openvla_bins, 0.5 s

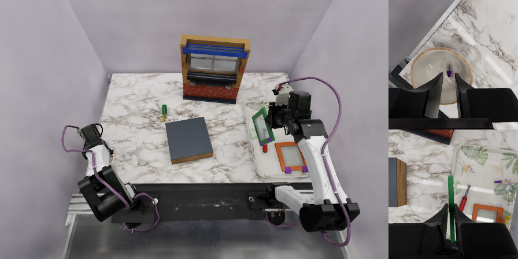R 313 -45 847, -17 -31 94, 98 -18 11, 10. L -431 128 962, -45 14 88, 67 -60 44, 23. Camera 949, 0 -50 -87

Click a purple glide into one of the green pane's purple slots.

128 128 128 128 128 128 0 127 129 132 128 128 128 68
